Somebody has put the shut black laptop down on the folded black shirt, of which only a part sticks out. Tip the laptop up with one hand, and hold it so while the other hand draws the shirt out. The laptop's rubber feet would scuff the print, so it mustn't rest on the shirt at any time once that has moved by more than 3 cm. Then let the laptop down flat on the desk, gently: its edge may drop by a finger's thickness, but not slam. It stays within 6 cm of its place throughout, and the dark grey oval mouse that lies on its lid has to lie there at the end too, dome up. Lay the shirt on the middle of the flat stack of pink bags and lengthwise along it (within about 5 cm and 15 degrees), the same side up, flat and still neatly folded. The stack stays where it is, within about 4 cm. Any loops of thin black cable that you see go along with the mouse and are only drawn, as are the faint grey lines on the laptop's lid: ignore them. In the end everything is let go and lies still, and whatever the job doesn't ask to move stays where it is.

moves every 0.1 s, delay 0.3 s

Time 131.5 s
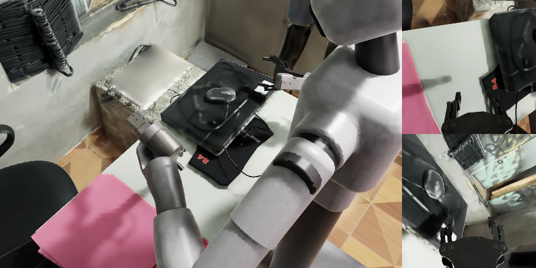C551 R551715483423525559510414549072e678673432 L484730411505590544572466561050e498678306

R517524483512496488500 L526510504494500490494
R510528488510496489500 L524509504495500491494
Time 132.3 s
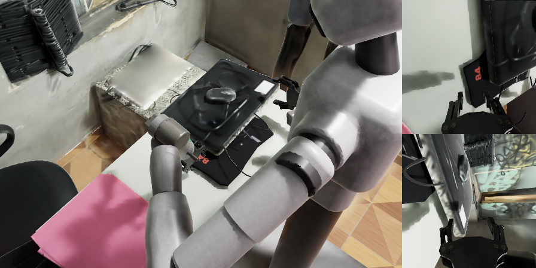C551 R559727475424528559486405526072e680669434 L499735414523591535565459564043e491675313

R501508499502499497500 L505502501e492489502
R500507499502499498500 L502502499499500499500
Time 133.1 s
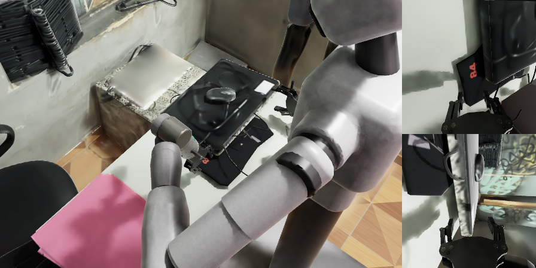C551 R559734475425529559477404518072e678672436 L504737415530590532562456565043e488673315

hold
hold
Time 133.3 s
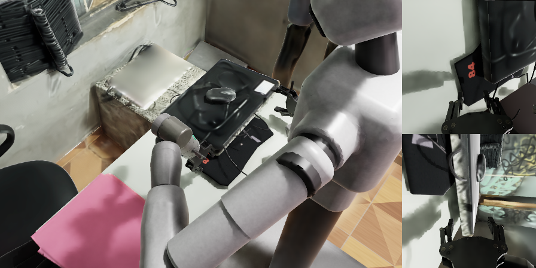C551 R559734475425529559477404518072e678672436 L504737415530590532562456565043e487672316

R497503502499500499500 L499506500
R494507504 L499512500
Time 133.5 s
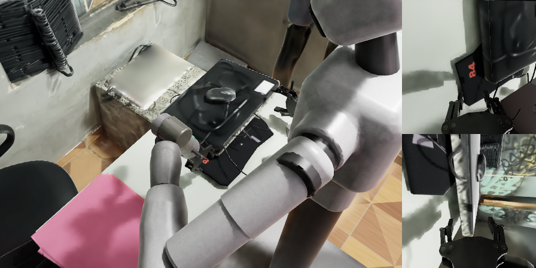C551 R559734475425529559477404518072e678672436 L504737415530590532562456565043e487672316

R489511508498500498500 L501520499
R486515511497500497500 L502524499499499499500
R483510513 L503521499
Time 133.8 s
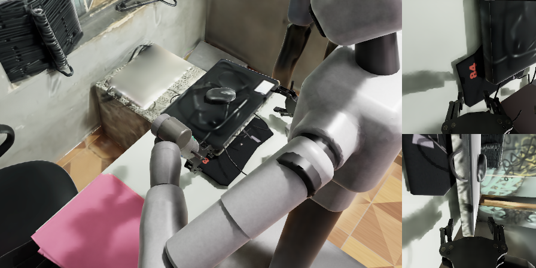C551 R558735475425530559476405518072e677674436 L504739415529590533562456565043e487672316

R483506513499500499500 L502516499
R484503512 L502509500500500500487
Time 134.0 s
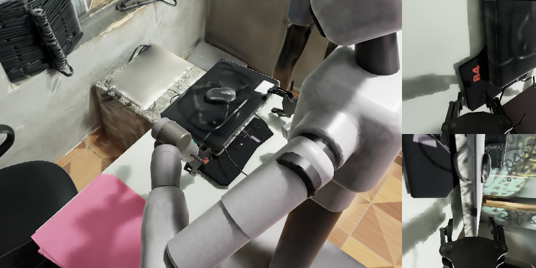C551 R556738477425533558474406521072e675676437 L504743415529590532562456565043e488674316

R485501511 L502505499500500500487
R491500506 L502502500500500500491
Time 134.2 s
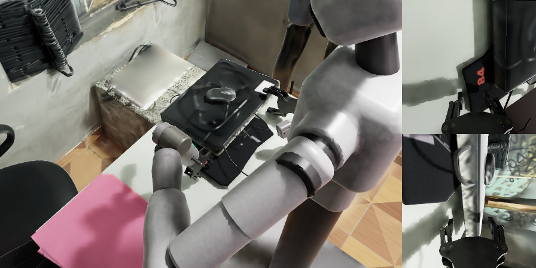C551 R553740480426534557473406521072e673679439 L504747415529590532561456566043e489675316

R496498502501500501492 L501502499499500500474
R498497500502500502492 L500501499499500500475
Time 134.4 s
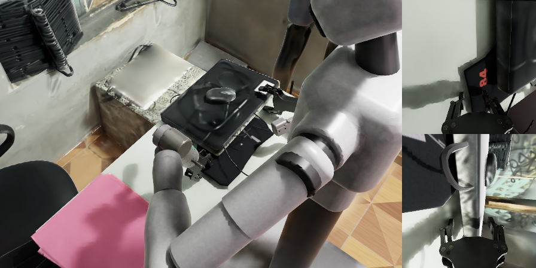C551 R550740482426534557473406521072e671681440 L504747415529590533561456566032e489676316

R499495500502500503485 L500501499500500500478
R500493500502500504489 L500501500500500500489
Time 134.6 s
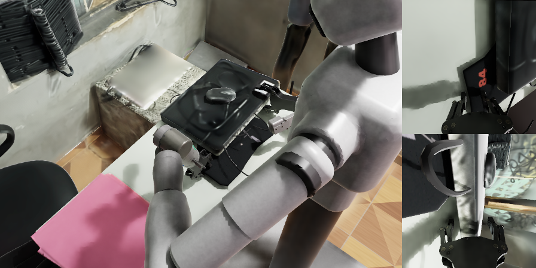C551 R549740483426534558473406521070e671682440 L504747415529590532561456566023e489676316

R500491500503500504482 L501500500500500499490
R499488500504500504487 L501500500500500500490
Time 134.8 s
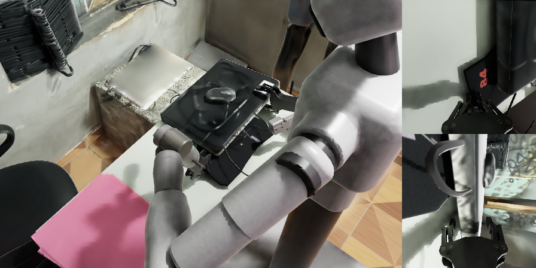C551 R549740483425532558475405520063e671682440 L504748415529590532561457566011e489676316

R499487500504500505481 L500499500
R498486501504500505486 L500497500
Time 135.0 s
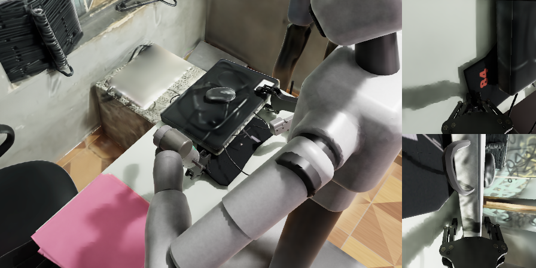C551 R549739482425530558476405519054e671682439 L504748415529590532561456566010e489676316

R498488501503500504483 L500495500
R498487502503500504483 L500493500
